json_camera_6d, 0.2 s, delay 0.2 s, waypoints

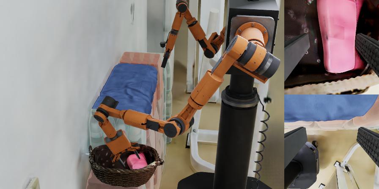R 116 -162 2392, -26 84 48, 17 -45 88, 72. L -48 294 1974, 36 63 68, 88 -48 -2, 68. Camera 1264, 0 -88 -47
{"right": {"position": [0.116, -0.162, 2.392], "rotation": [-0.950, -0.310, 0.026, 0.170, -0.447, 0.878], "gripper": 0.072}, "left": {"position": [-0.048, 0.294, 1.974], "rotation": [-0.311, -0.610, 0.729, 0.879, -0.476, -0.023], "gripper": 0.068}}

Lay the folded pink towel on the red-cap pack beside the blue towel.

{"right": {"position": [0.119, -0.162, 2.393], "rotation": [-0.950, -0.310, 0.027, 0.171, -0.448, 0.878], "gripper": 0.072}, "left": {"position": [-0.041, 0.306, 1.984], "rotation": [-0.311, -0.609, 0.730, 0.879, -0.477, -0.023], "gripper": 0.000}}
